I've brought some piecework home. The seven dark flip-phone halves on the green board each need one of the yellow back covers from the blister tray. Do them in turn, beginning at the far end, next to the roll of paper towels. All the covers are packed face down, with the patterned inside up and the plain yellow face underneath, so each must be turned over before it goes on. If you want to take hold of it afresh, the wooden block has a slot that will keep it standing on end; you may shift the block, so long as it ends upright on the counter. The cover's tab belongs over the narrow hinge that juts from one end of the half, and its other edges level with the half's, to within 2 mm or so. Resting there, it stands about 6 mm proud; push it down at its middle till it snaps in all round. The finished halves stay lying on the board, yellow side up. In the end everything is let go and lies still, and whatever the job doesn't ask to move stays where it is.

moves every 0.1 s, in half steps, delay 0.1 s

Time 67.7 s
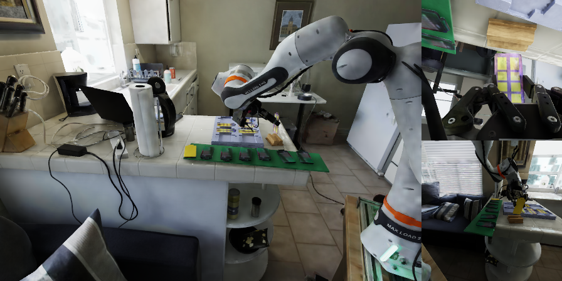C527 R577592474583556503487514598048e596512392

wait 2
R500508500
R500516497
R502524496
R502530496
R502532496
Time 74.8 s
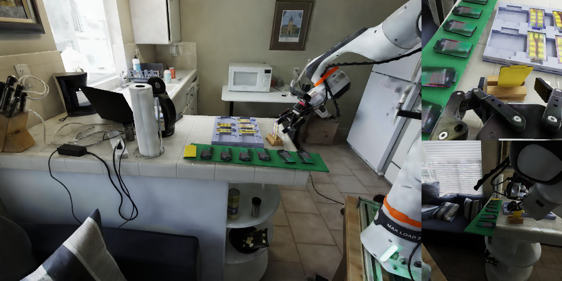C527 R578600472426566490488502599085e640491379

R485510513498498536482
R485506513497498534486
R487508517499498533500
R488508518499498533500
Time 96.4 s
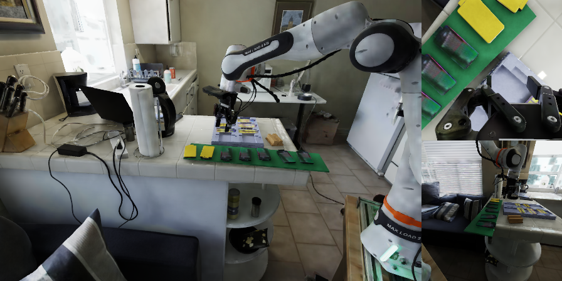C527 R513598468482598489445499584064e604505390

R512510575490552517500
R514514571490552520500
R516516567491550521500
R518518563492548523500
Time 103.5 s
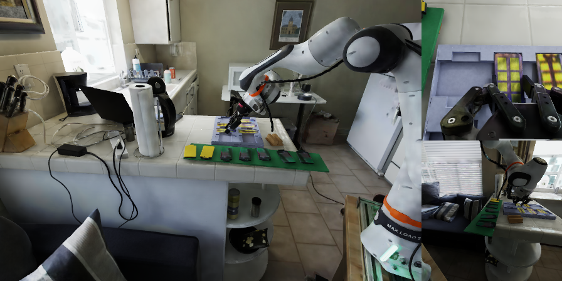C527 R520610493443582505509501600048e608506397

R514410495500496497490
R541414488500494493490
R562428480499494491490
R573448475497494490490
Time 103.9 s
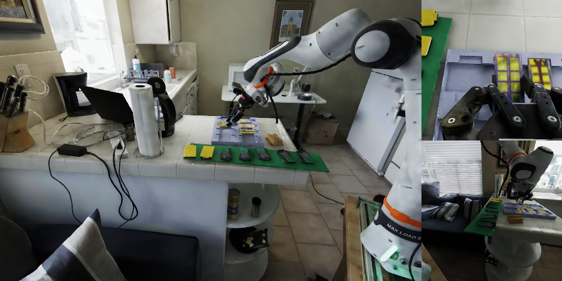C527 R522600493442582503506500600048e612503394

R587468467498494487490
R595480461498494484490
R601486459499494481490
R582488463498496484490
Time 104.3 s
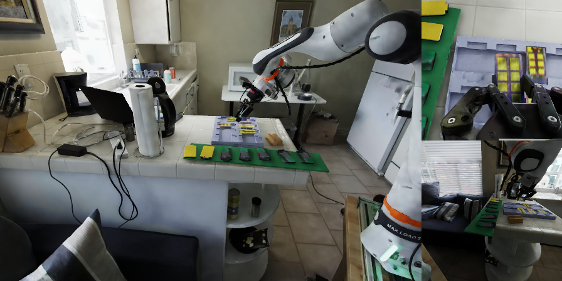C527 R534595491446584500502501600048e618499391

R582486463498494480490
R586486463497494475490
R596484463498492470490
R575486471500496476490
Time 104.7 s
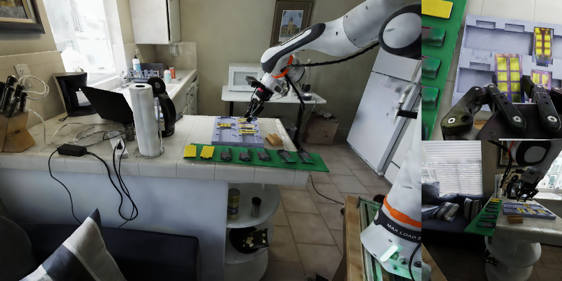C527 R546593487455589497497502600048e623496387

R578482471501496470490
R584480469501494460490
R567484474500496466490
R560478477502496462490
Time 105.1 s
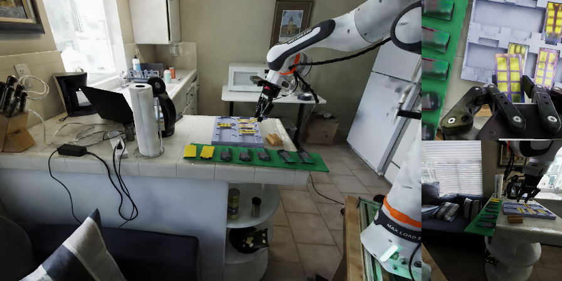C527 R558592483469595494493503600048e627494384

R558476481502494454490
R554474483503494446490
R546472489504494443490
R535472494505494442490
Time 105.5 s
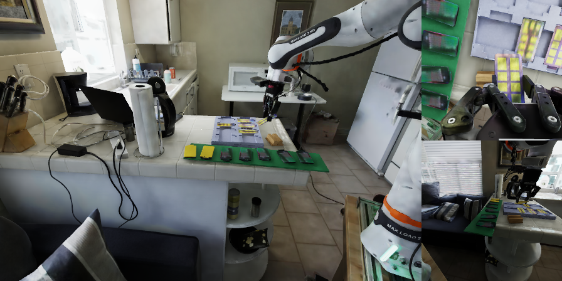C527 R567589479491599492489507599048e628493382

R530476501507494441490
R522482506508494440490
R514486509508494440490
R507490513508494440490
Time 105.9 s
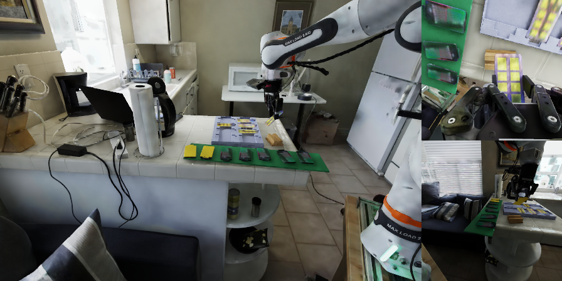C527 R573586475516598492487510599048e626494382

R501490514510494439490
R497492517510494439490
R493492517510494439490
R490496517511494440490
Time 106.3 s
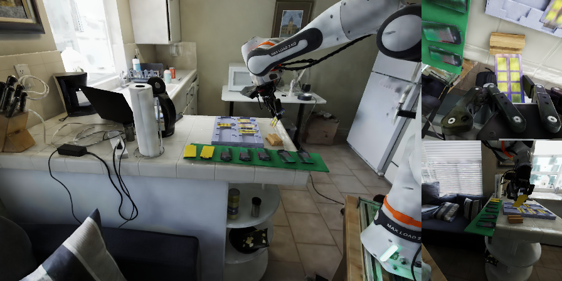C527 R577585473544590494486513598048e617497385

R486498518513494439490
R481500518512492442490
R478502518512492442490
R481510518512494455490
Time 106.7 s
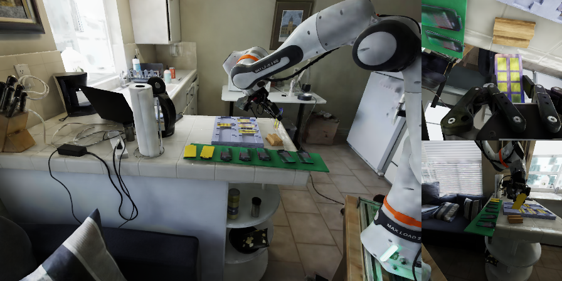C527 R578586472571571497487517598048e604505389

R484516519511496467490
R487512519510496480490
R494506519509498489490
R494502516510498493490
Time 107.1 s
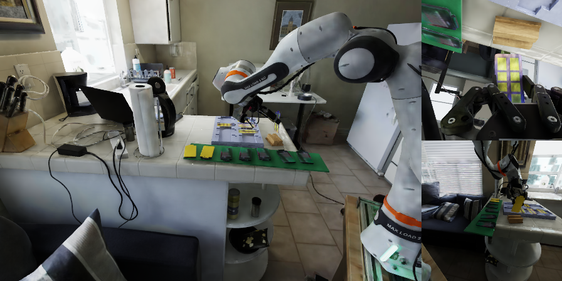C527 R577590472581558499488518598048e597511391

R496502515509498496490
R498506514508496497490
R499510513508496497490
R499510513508496497490
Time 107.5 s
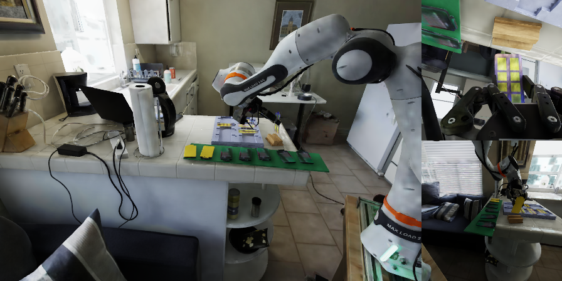C527 R578591472582557499489517598048e596511391

R499508513509496499490
R498504514509496499490
R496502515509496499490
R494502516509496499490
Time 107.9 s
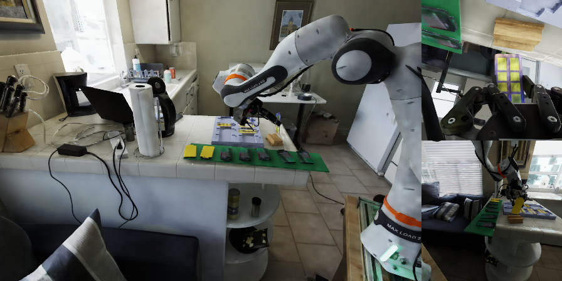C527 R578592472582557499489518598048e596512391

R494502516509496499490
R495504513507496500490
R494504509504496499490
R496502505
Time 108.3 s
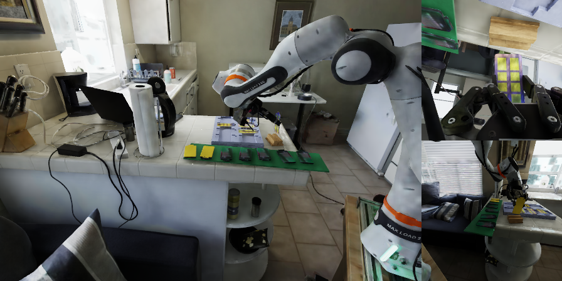C527 R578592474583556501488515598048e596512391

hold
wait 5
R500510497
R499520496
R499526496
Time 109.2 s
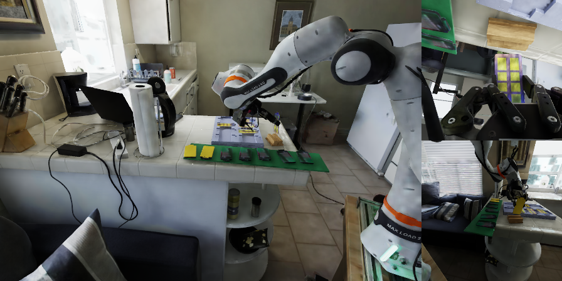C527 R577592474583556503487514598048e595512391

R499530498
R499530498
R499530498
R499530498
